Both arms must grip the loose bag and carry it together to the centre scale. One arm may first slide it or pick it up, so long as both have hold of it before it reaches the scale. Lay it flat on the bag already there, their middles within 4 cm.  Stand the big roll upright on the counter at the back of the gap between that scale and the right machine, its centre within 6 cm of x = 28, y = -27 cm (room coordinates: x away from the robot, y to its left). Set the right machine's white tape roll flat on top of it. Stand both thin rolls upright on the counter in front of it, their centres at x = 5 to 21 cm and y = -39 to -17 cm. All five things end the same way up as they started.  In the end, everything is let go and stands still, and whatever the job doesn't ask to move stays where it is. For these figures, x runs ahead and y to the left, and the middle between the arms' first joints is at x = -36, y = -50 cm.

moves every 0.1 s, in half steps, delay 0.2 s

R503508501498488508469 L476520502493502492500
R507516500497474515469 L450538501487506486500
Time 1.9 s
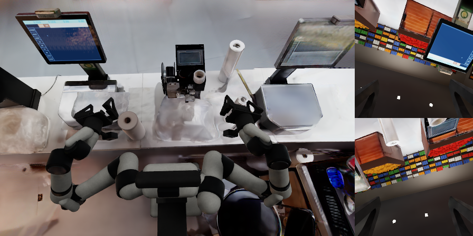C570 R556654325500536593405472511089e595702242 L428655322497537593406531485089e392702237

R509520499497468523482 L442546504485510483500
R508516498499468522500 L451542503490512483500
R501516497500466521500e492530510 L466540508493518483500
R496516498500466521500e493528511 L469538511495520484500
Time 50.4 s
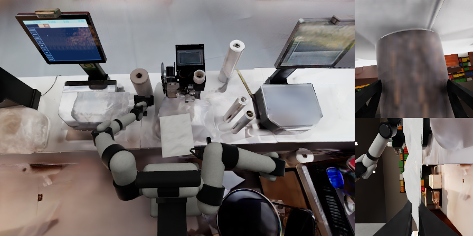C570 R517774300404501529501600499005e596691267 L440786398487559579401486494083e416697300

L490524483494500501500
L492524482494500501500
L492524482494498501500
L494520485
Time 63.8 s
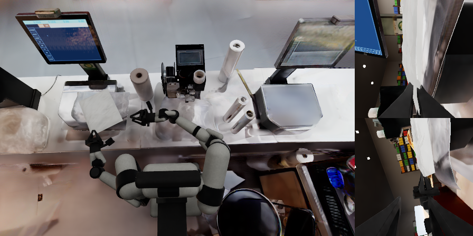C570 R431748341400508499508598481035e548726298 L374759327476505597502600496003e454750236

R516494491510500494528 L500500500500500500540
R532490484520502491516 L500500500500500500540
R545490474529504486500 L500500500500500500540
R563486465540504481500 L499500498500500500540
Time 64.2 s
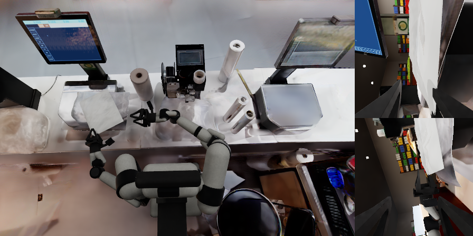C570 R433746340400509500509598485061e551725297 L374759327475505597502600496039e454750236

R575484461547504477500 L499500498500500500529
R585482460549506476500e602436473 L500500493500500500513
R588478460551506477500e601422471 L502500487
R596472467553506476500 L507500473
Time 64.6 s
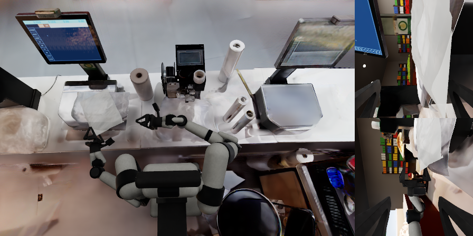C570 R445742331402520507521597512062e567720291 L374759327475505597502600496087e454750236

R599468475554506478500 L511498463
R607470481543502470500 L511488452
R615470486532498463500 L511480447e525494483
R572480500520500475500e539396480 L507484468e513496483
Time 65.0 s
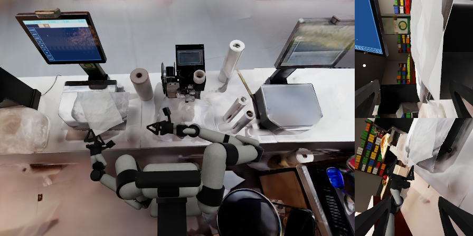C570 R464736324407531519536583543062e585704284 L376759322475504597502600496089e456749233

R577478506518498476500e529380469 L506462483
R603466505522496471500 L505430485
R634454512530496460500 L503408501500502504500
R634458507529496458500 L504414519498502504500
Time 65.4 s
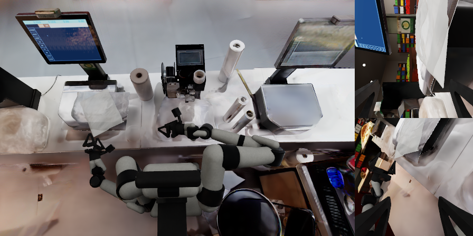C570 R481731322414545522549568554062e594680276 L378752316476504597503600496089e459748229

R634452515530496460500 L506428550487510517500
R632446516531496461500 L507436575481520532500e441508541
R630454508528496461500 L506444598478524538500e419506556
R628456509528496461500 L511446610481524539500
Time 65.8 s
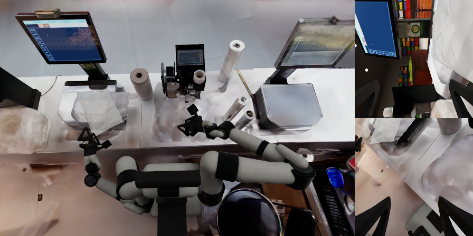C570 R508723323428563530563541566062e594650256 L379737322480508598496599491089e456748230

R624464506524498465500 L517454608478524538500
R623474505521500469500 L526456605478526538500
R623486505512506481500e473502426 L539454595478526538500
R621492506506512494500e483512443 L551456588480526537500
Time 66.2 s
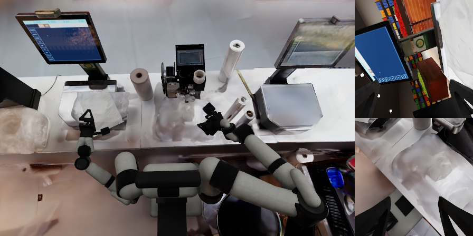C570 R533716325445573540568512573062e587639234 L381727342492519598468593480089e439748240

R617494510507512496500 L570456580484528540500
R609502508507510496500 L585454573486530540500
R615514502502512496500 L597454566487530538500
R613514503501512497500 L599456563487530538500
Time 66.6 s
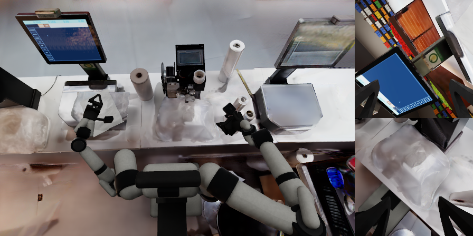C570 R557715326452574547574505567062e583639224 L393720360504530595443579477089e424743249

R609518501501512497500 L604456560486530540500
R609518501501512497500 L601454559486528540500
R603516502501510497500 L599452558488530539500e450436585
R593514504501508497500 L596450557488530539500e457424592
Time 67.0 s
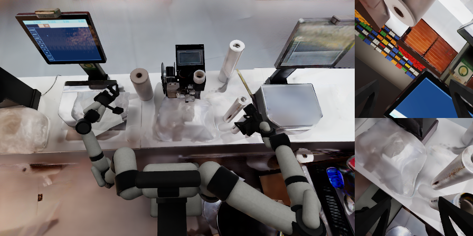C570 R581718327459574553581502559062e583639224 L414713373515542590422560485089e413735260

R570510505502506499500 L593452548488526539500
R558508503501506502500 L596450537491526540500
R536506502 L599452519491526533500
R523504503500500500500 L599454507492524526500
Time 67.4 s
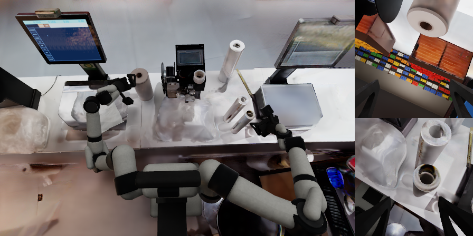C570 R600720327465575557585500552062e584639228 L437705383521555581407537499089e405721277

R505502504 L601454490492524521500
R498500504 L602458480492522521500
R498500504 L602456473492522521500
R498500504 L604456472492522518500
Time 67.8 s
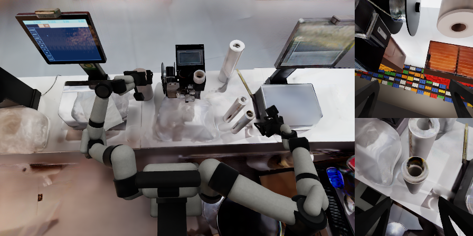C570 R604721327466575557586500551062e585639230 L459699383526565572404522515089e404705290

R497498502 L605452474492522518500
R497498502 L611454472492522518500
L611452472494522517500
L613452471494522517500
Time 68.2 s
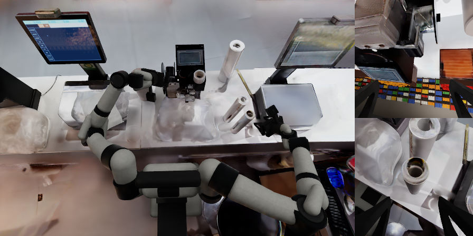C570 R604721327466575557586500552062e585639230 L481693376527574561405511529089e408689300

L610460478494522517500e568398537
L608466483496522516500e575400530
L592476499500512507500
L585490506
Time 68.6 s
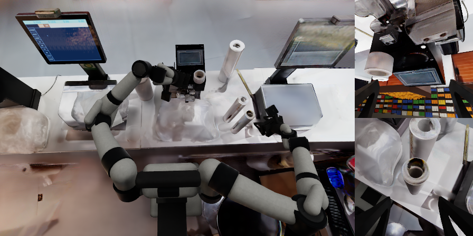C570 R604721327466575557586500552062e585639230 L503688371526582552410502543089e421674309

L565508508
L549508513e541482511
L533502509e525476504
L520496507
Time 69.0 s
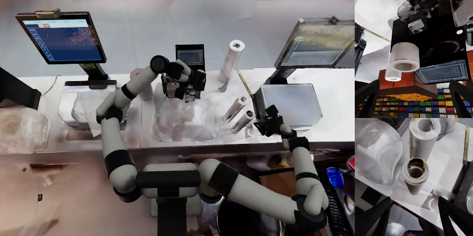C570 R604721327465575557585500552062e585639230 L518687372527582550412501547089e433668313

L511494503
L504500502
hold
hold
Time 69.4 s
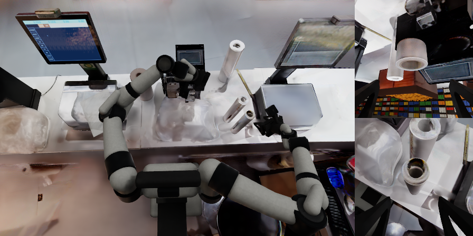C570 R604721327466575557586500552062e585639230 L522687373527582550412500547089e436665314

L500504504
L504510507
L509520511
L511532515
L514544520
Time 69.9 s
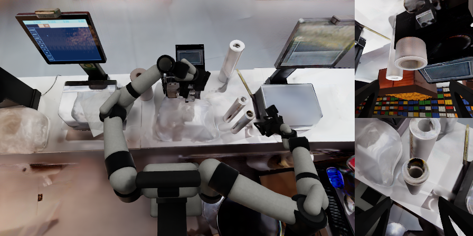C570 R604721327466575557586500552062e585639230 L522688375527581551411500546089e437666314

L518550522
L518550519
L516544516
L513532514
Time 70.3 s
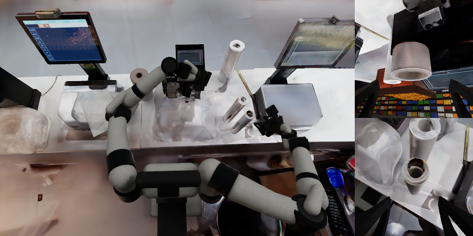C570 R604721327466575557586500552062e585639230 L525696379527581552411500545089e440671316

L508526509
L506518506
L502512503
L501506502
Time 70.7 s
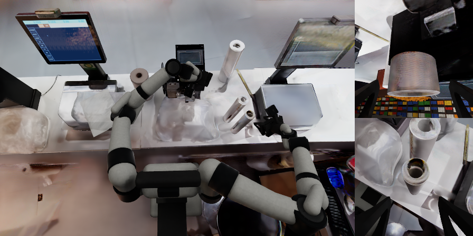C570 R604721327466575557586500552062e585639230 L528701382527581551411501546089e443675317

hold
hold
hold
hold
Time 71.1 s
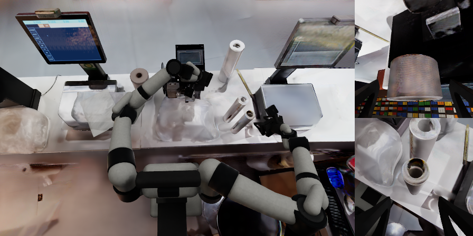C570 R604721327466575557586500552062e585639230 L528702383527582551411501546089e444675317

hold
hold
hold
hold
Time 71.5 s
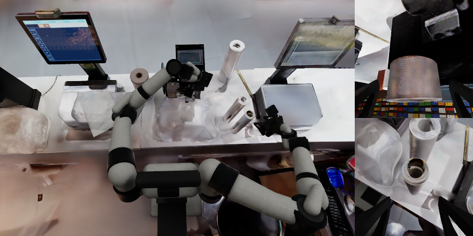C570 R604721327466575557586500552062e585639230 L528703383527582551411500546089e444676317

R500500500500500500528 L500500500500502500460
R500500500500500500528 L500502500500502500460
R500500500500500500516 L500500500500500500475
L500500500500500500491
L500500500500500500491
